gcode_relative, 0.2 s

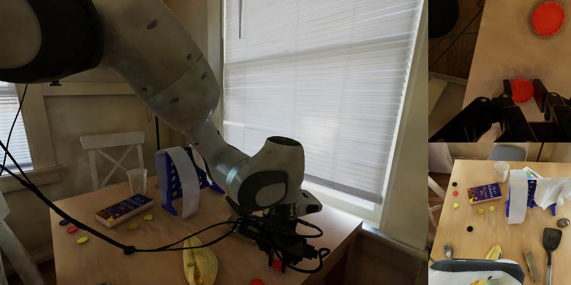R 632 -300 22, 11 4 -99, -16 99 2, 31. Camera 181 -517 461, 69 69 -23, 70 -71 -1

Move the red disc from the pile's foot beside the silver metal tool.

G91 G1 X-0.3 Y-0.2 Z-0.4 A-0.1 B0.0 C0.1 S0.0
